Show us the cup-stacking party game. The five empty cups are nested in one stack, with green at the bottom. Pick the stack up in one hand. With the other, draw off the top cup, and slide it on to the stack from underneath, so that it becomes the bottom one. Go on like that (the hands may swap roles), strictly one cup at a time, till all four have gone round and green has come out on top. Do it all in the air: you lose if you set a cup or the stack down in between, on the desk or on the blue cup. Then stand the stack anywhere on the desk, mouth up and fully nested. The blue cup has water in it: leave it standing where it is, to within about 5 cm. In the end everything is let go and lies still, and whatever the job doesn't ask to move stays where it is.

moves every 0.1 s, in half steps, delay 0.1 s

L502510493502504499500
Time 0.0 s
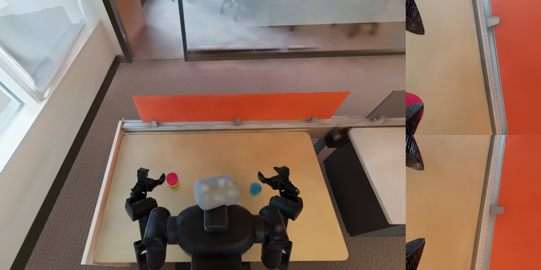C557 R589797382477555580596500528092e577792263 L423799381521556580597501474093e434791260

L501518485506506498500
L499548462508512493500
L502566446511518490500e541462402
L496594429513520489500e523450398
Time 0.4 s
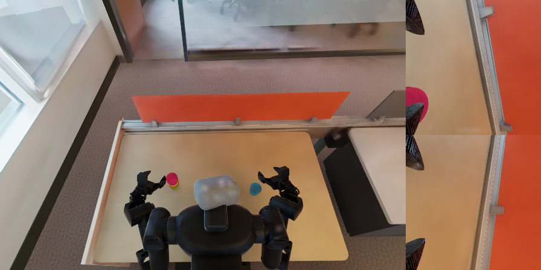C557 R589797382477555580596500528092e577792263 L426805376533547582593500463093e440789251

L493606422517522489500
L501618421516524486500
L506618430516526486500e464486488
L513606453515524488500e442498510
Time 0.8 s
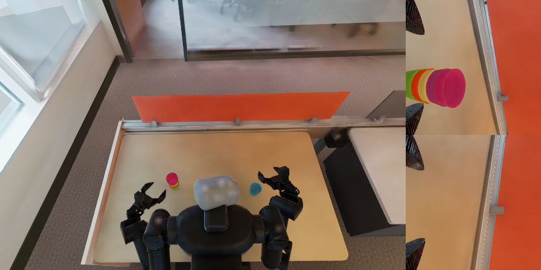C557 R589797382477555580596500528092e577792263 L427823363551529581584500446093e441784241

L517600466509522490500
L520566491507516491500
L513540508506508494500e460508531
L505516509e466498512
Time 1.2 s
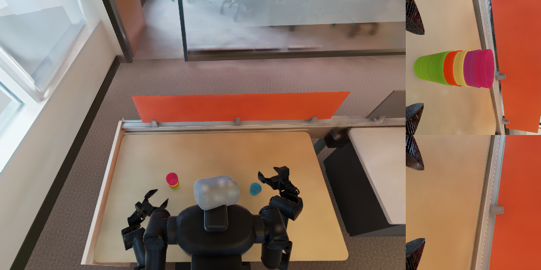C557 R589797382477555580596500528092e577792263 L430837359561521576578500437093e433785245

L504510499
hold
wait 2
L512504515
L523506528
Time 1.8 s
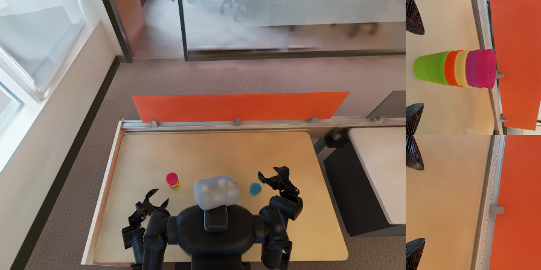C557 R589797382477555580596500528092e577792263 L431839360562521575577500436093e430785248

L543504555e480504520
L559504574e476506528
L562500565
L550498550
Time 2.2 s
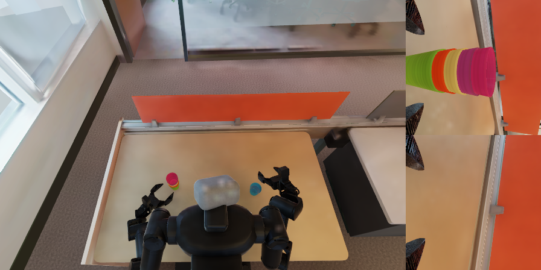C557 R589797382477555580596500528092e577792263 L441840372562521575577499436093e428786251

L533496537
L525496529e478498515
L516496520e469492509
L514500510
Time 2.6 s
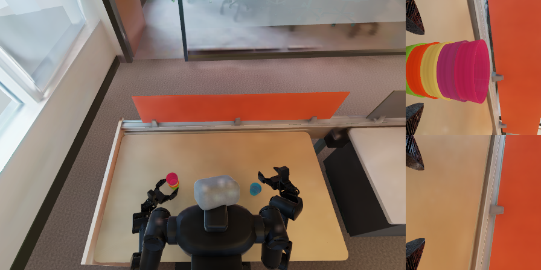C557 R589797382477555580596500528092e577792263 L445840378562521576577500437093e426787255

L508502504
hold
hold
hold
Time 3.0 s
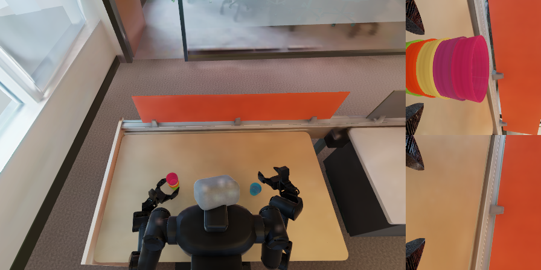C557 R589797382477555580596500528092e577792263 L446840378562521575577499436093e425787255

hold
L501500502500500500460
L501500502500500500460
L500500500500500500460
L500500500500500500460
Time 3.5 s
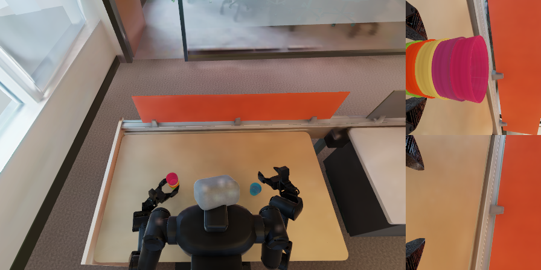C557 R589797382477555580596500528092e577792263 L446840379562521575577500436075e425787255

L500500500498500501460
L500500500498500501460
R489494500501494502500 L500490500
R478490499504488505500 L500480500
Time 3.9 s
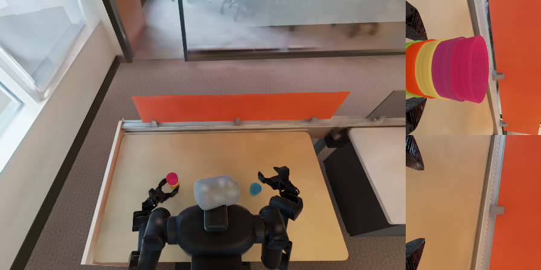C557 R588797381475555580595500530092e578792262 L447840378562522575577499436075e424787255

R460478500507478508500 L509458501503504501490
R445474496509470512500e523494494 L518440502503506501490
R442470498511466513500e530492495 L543428501502518499490e462480495
R448474498509468514500 L564424500502530499490e455484510
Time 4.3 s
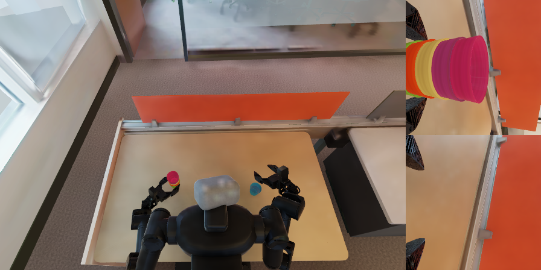C557 R576791381454546576587505550092e580791263 L450830378566522572573499432075e421785254

R444474497507468514500 L583428500503536501490
R441470500509468514500 L589428504502534499490
R439470501511466513500e535494515 L592430503502534499490
R436472500511466513500e542492515 L594434502502536499490
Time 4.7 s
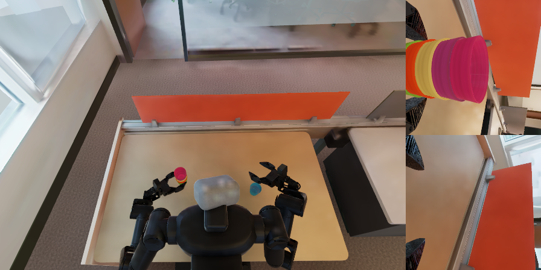C557 R563784381432535564571509570092e584791266 L467818378582522553555499416075e414783260

R439476497509466512500 L598438501502536499490
R435474496509464514500 L596438501502534499490
R436472500511466513500 L598438501502536499490
R434474500509466514500 L598440501504536499490
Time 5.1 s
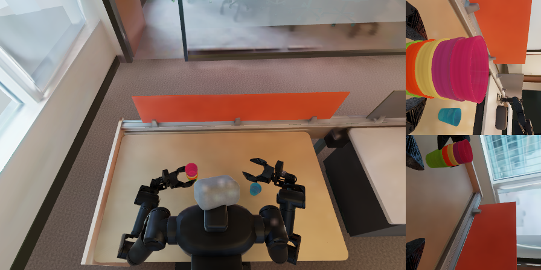C557 R550779380415524548551509586092e590790272 L486807378592522531533498405075e411785273

R432474499509464514500e525496546 L598440501504536499490e516516590
R432474499510464516500e524494549 L597442499502536499490
R434480499509466514500 L586448503502530499490
R431482497509464514500 L573458503502524499490
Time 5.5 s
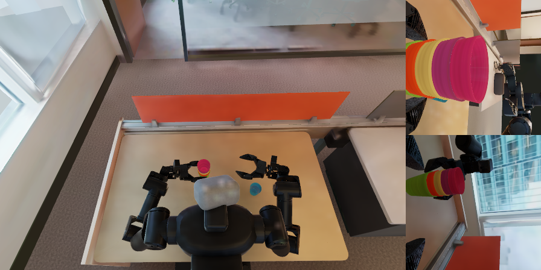C557 R536774379404511526527506596092e592790282 L505797378597522509509499400075e413787289

R431482497511464513500 L549472501502516499490
R432484499509466514500 L532480499502512499490
R447488500506474511500e505492549 L515490499
R462494501505482509500e515490535 L508494499
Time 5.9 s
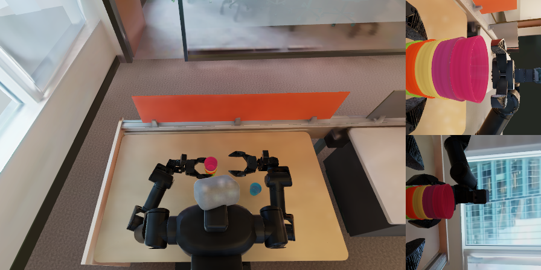C557 R523770378400501503503501600092e591790292 L512793378598522501501500400075e416787298

R483502500503492503500 L504498499
R494502500
hold
hold
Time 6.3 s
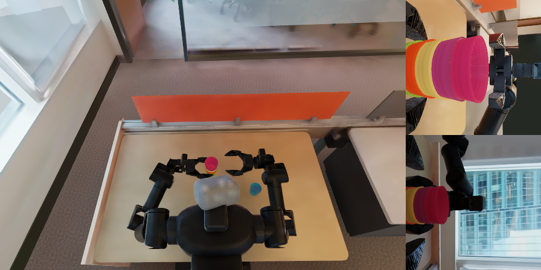C557 R521770378400500500500499600092e591790295 L512793378598522500500500400075e416787298

hold
R485500501
R468500501
R442500500
R426498501e484504514
R432498499e490500514
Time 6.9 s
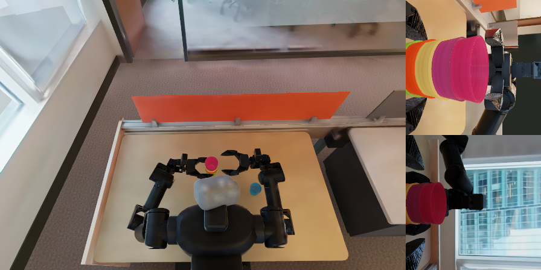C557 R511770380400500501501500600092e589790296 L512793378598522500500500400075e416787298

R447498496
R463498497
R471498496
R480500497
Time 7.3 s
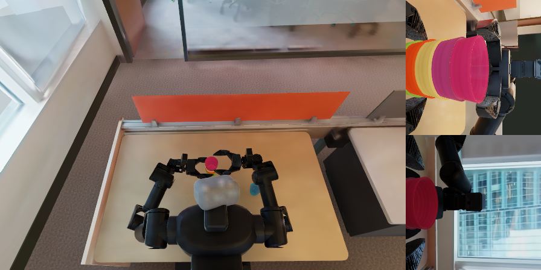C557 R503770379400500500500499600092e588790298 L512793378598522500500500400075e416787298

R485500499e509496507
R492498501e512494509
hold
hold
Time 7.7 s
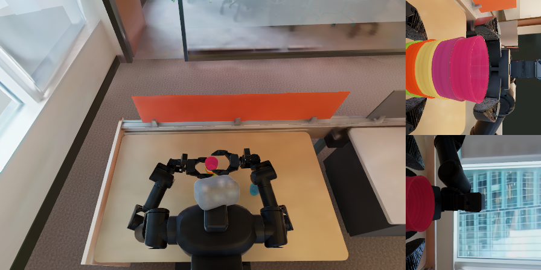C557 R501770379400500500500499600092e588790299 L512793378598522500500500400075e416787298

hold
R497502499499500498460
R498500501499500498460
R499498498500498500460
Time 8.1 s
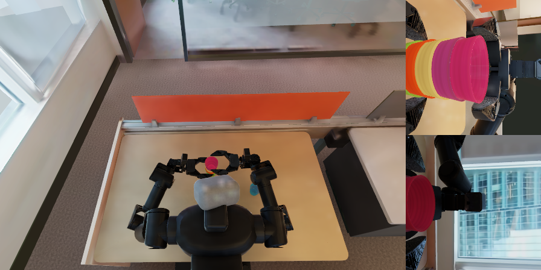C557 R501770379400500500500500600074e589790299 L512793378598522500500500400075e416787298

R500500500500498500460
R500500500500500500460
R500500500500500500460
R499482498
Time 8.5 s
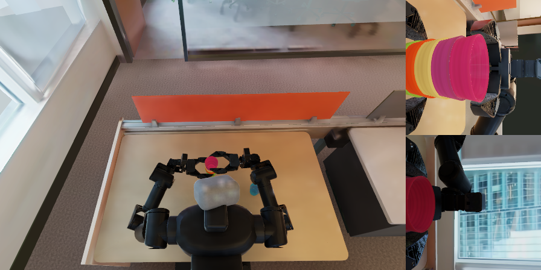C557 R501770379400500499499500600075e589790300 L512793378598522500500500400075e416787298

R500464500
R503426501
R503402501
R503414501
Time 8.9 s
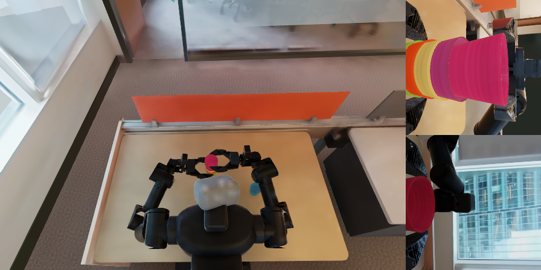C557 R501758379400500499499501600075e589789303 L512793378598522500500500400075e416787298

R503440501
R501472502
R501488502
hold
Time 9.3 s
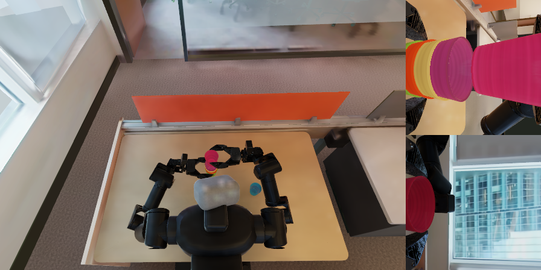C557 R501751379400500499499500600075e590787308 L512793378598522500500500400075e416787298

hold
R520496501
R539492501
R569494503
R591496503
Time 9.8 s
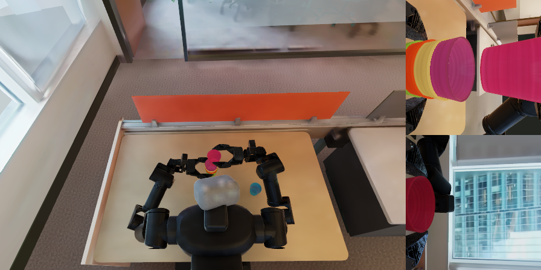C557 R508749378400500498498500600075e593786306 L512793378598522500500500400075e416787298

R592518507
R580538505
R555576504 L500498500
R534604505 L500496500
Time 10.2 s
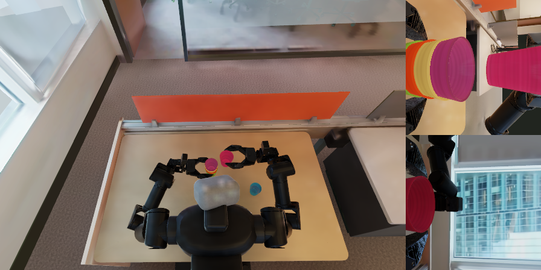C557 R524756379400500499499498600075e598786301 L512793378598522500500500400075e416787299

R515620499 L500492500
R503622497 L498488501
R497622497 L498484501
R495620498497500503490 L496482501
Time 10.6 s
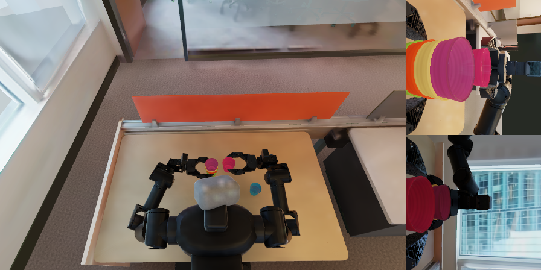C557 R526779379400500499499498600075e595788295 L512791378598521500500500400075e416787299

R491620499 L497484503
R487620498e485504505 L497486503
R470608498e488502515 L497490503
R456602497 L497492503
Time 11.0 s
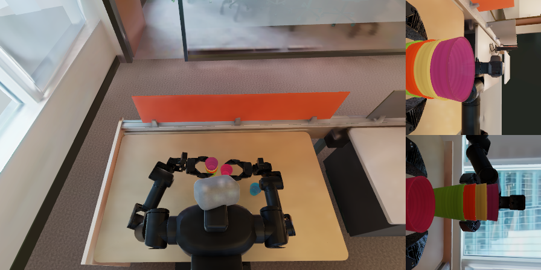C557 R523803379400499500500498600075e589791295 L512788378598521500500500400075e416787300

R431572497 L497496503
R414546497
R415514499e481502513
R422500496e493500509
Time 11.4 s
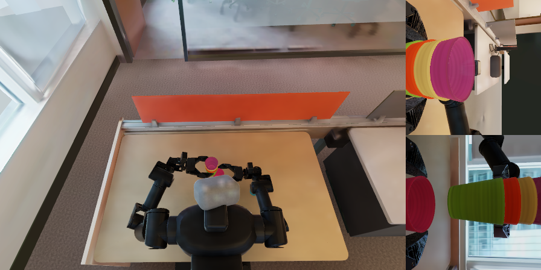C557 R508813380400499500500500600075e583792297 L512788378598521500500500400075e416786300

R450476492
R473458495
R490440497
R499432496
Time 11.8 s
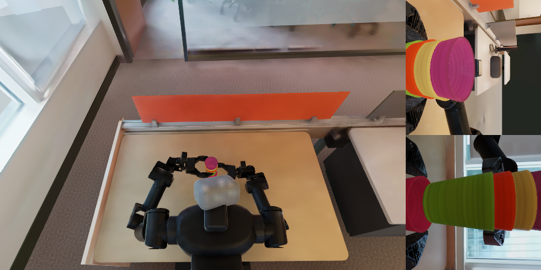C557 R501806379400499499499500600075e585792297 L512787378598522500500500400075e416786300

R501432497e535490496
R501436497e534488500
R498454494
R499464496
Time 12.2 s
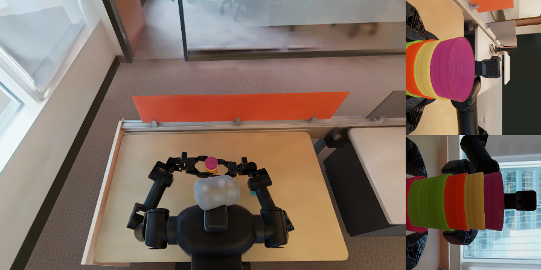C557 R501793379400499499499500600075e589790296 L512787378598522500500500400075e416786300

R502482499
R502492499
hold
hold
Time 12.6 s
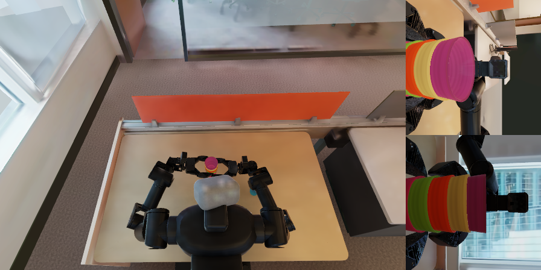C557 R501791379400499499499499600075e590790296 L512787378598521500500500400075e416786300

hold
hold
L500500500500500500518
L500500500500500500518
L500498500500500500516
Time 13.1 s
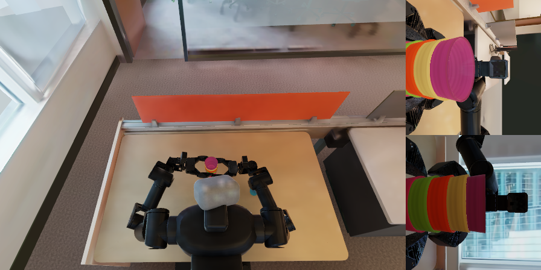C557 R501791379400499499499499600075e591790296 L512787378598521500500500400084e416786300

L500496500498500501508
L502482499498500494500
L502470499500500487500
L500446500500500477500
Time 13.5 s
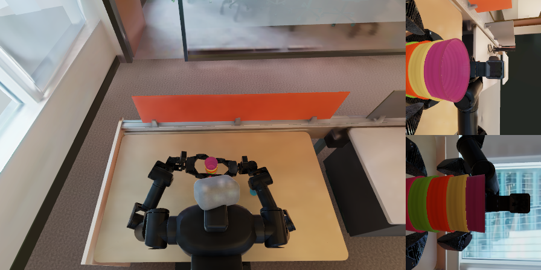C557 R501791379400499499499499600075e591790296 L512784378598518500500500400092e417787300

L499428498500500470500
L498442501499498475500
L499460498500500483500
L501482497501500491500
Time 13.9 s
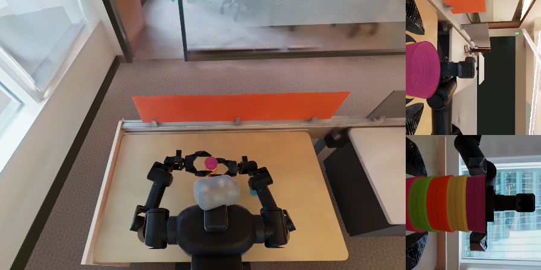C557 R501791379400499499499499600075e591790296 L512772378600501500500500400092e420789298

L500494500
hold
hold
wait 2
L501502497498500501460
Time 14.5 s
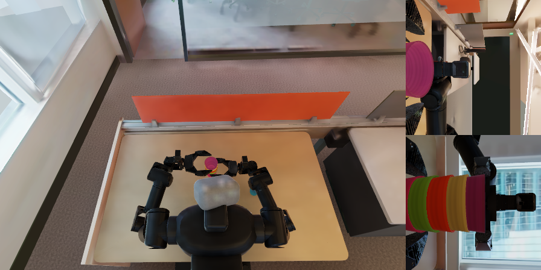C557 R501791379400499499499499600075e591790296 L512771378600499501501500400092e420789298

L501502497500500500460
L500500500500500500460
L500500500500500500460
L500502500500500500460
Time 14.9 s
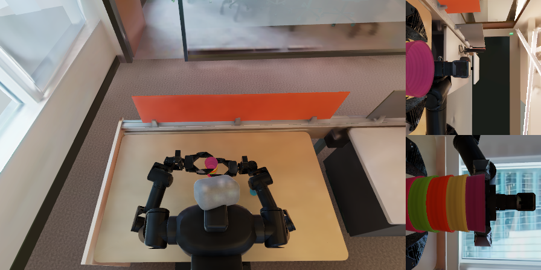C557 R501791379400499499499499600075e591790296 L512771378600499501501500400075e420789298

L500500500500500500460
L500482500
L500464500
L498426501
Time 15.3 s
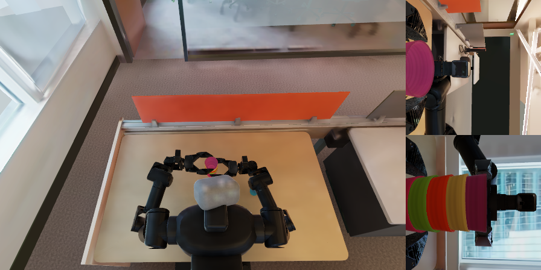C557 R501791379400499499499499600075e591790296 L512768378600499500500499400075e420788300

L498402501
L498414501
L498440501
L499472503
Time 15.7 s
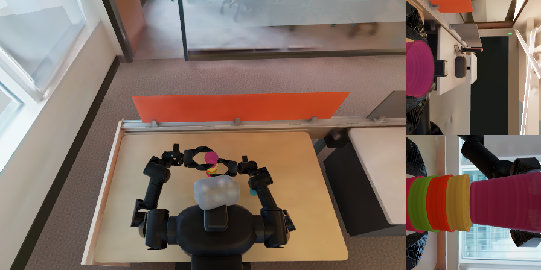C557 R501791379400499499499499600075e591790296 L512753378600499500500499400075e419787305

L499488503
hold
hold
L480496499
L461494499
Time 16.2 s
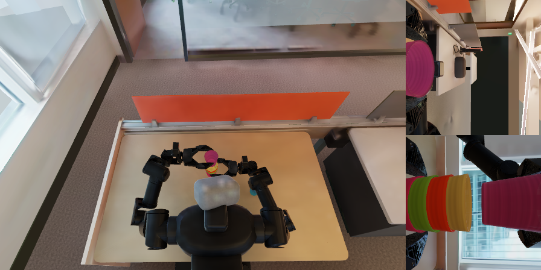C557 R501791379400499499499499600075e591790296 L511751378600499500500500400075e418786306

L430494502
L411494500
L408518506
L418540504
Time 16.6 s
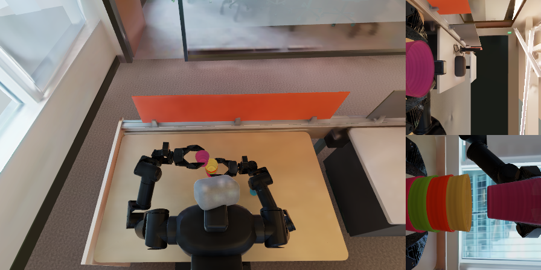C557 R501791379400499499499499600075e591790296 L496750377600499500500501400075e413784302

R500500500 L446578503
R500498500 L467602503
R500492500 L487618500
R501488502 L496622499e534524471
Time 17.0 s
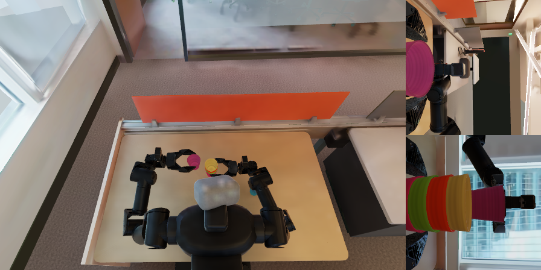C557 R501790379400499499499499600075e591790296 L487768378600500501501502400075e413786295

R501484502 L503622497e537522478
R501482502 L506618498
R501482502 L508620497
R501486502 L512620498
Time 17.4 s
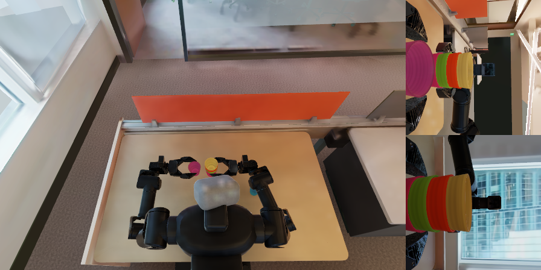C557 R501787379400499499499500600075e591790296 L487792379600500501501502400075e419790292

R500490500 L531610497
R500492500 L547598500498502501490
R501496502 L570568498e528508519
L585544499e524506515
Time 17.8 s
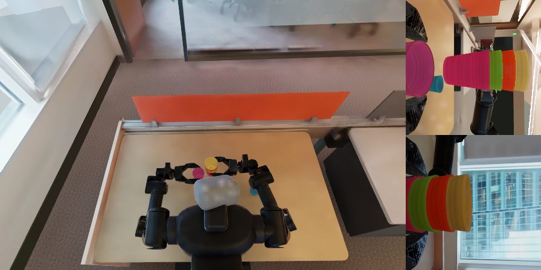C557 R501786379400499499499499600075e592789296 L496812379600500501501501400075e427792294

L585518495
L581500494
L554474497
L531456497
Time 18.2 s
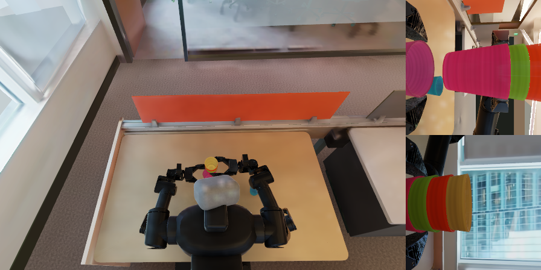C557 R501786379400499499499499600075e592789297 L511813378600500500500500400075e430793295

L510438498e469492492
L503430497e461490493
L502434493
L504438492
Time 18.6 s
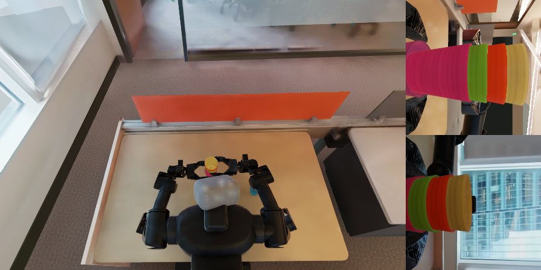C557 R501786379400499499499499600075e592789297 L512799379600500500500500400075e426792295

L501452496
L499464498
L500482500
L500494500
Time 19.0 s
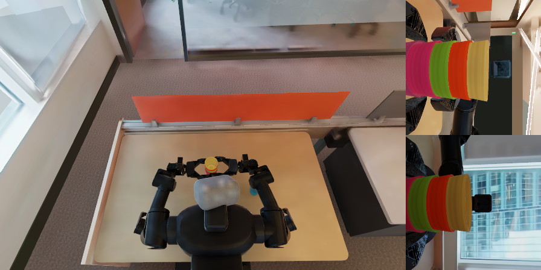C557 R501786379400499499499499600075e592789297 L512792378600500500500500400075e424791294

hold
hold
R500500500502500499518
R500498500502500499518
